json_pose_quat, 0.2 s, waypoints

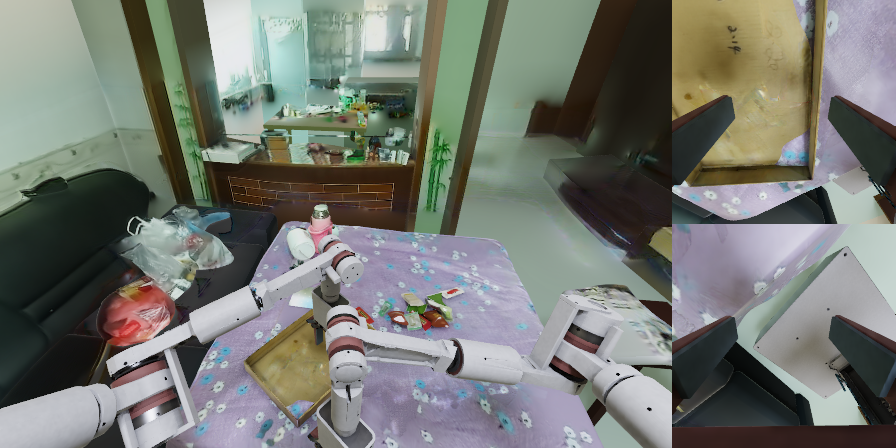R 344 -17 74, -1 1 -100, -74 -67 0, 78. L 597 0 77, 1 0 -100, -74 -67 -1, 78. Base. Head 0 32. Camera 108 1 742, 85 -2 -52, -2 -100 1
{"right": {"position": [0.344, -0.017, 0.074], "rotation": [0.002, -0.915, 0.403, 0.006], "gripper": 0.078}, "left": {"position": [0.597, 0.000, 0.077], "rotation": [0.001, -0.914, 0.407, -0.005], "gripper": 0.078}, "base": [0.000, 0.000, 0.000], "head": [0.000, 0.556]}

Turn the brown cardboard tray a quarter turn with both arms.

{"right": {"rotation": [0.001, -0.915, 0.403, 0.006]}, "left": {"rotation": [0.001, -0.913, 0.408, -0.006]}, "base": [0.010, 0.000, 0.004]}
